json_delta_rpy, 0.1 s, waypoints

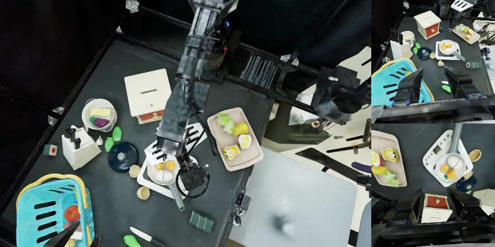R -52 -64 151, 0 -1 -100, 64 77 -1, 64. L 52 205 214, 11 -78 -62, -99 -14 0, 52. Camera -108 -1 700, 11 -24 -96, -91 -41 0

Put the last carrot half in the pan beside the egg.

{"right": {"position": {"x": -2.3, "y": -24.2, "z": 21.7}, "rotation": {"roll": 0.5, "pitch": 0.4, "yaw": 0.5}, "grip": 1.00}, "left": {"position": {"x": -0.6, "y": -0.1, "z": 0.0}, "rotation": {"roll": 0.0, "pitch": 0.3, "yaw": 0.0}}}
